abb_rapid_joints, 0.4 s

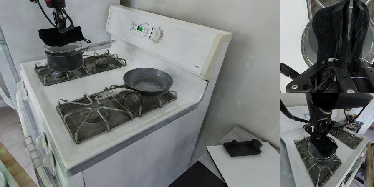R joints -74 -19 100 -114 22 118 36, 489 311 192, 1 1 -100, 33 95 2, 22. Camera 68 -461 420, 68 50 -55, 62 -78 6
MoveAbsJ [-73.7,-19.4,100.1,-113.8,21.6,117.9,35.6], vmax, fine, tool0;
g_MoveTo 21.7;

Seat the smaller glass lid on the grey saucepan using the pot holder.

MoveAbsJ [-74.9,-19.3,101.9,-115.8,22.7,120.4,33.9], vmax, fine, tool0;
g_MoveTo 0.0;
